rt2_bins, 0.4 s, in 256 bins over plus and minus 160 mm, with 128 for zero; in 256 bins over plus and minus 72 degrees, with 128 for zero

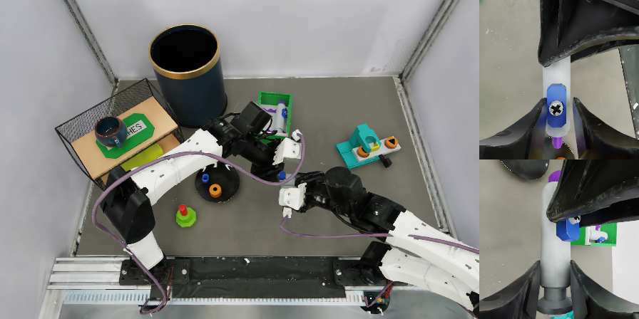R 207 -93 182, 51 71 -48, 72 -5 69, 32. L 220 -46 198, -17 -74 -65, -98 20 2, 30. Camera -157 31 965, 48 3 -87, 1 -100 -3

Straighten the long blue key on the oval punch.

0 128 129 129 128 128 129 255 127 137 149 130 128 129 169
